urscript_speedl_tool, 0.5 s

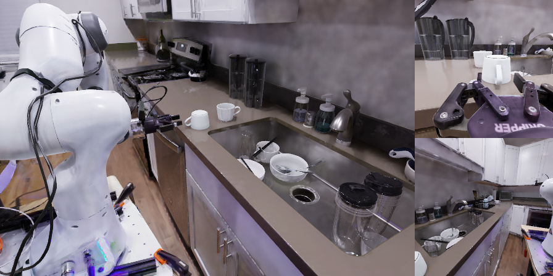R -137 432 1024, 96 -7 26, 26 1 -96, 67. Camera 471, -1 46 89, 100 2 0

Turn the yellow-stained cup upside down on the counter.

speedl(in_tool([0.026, 0.000, -0.015, 0.01, 0.00, 0.00]), a=5)
rq_move(0)
